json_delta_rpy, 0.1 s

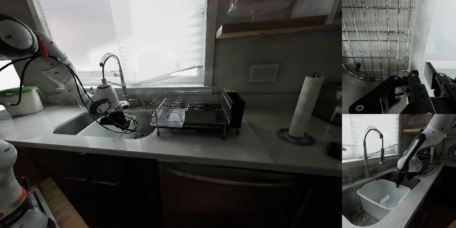R 564 174 -48, 27 13 -96, -45 89 0, 18. Camera 103 -605 417, 72 57 -40, 60 -80 -5

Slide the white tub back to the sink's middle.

{"arm": {"position": {"x": 2.8, "y": -5.6, "z": 0.3}, "grip": 0.00}}
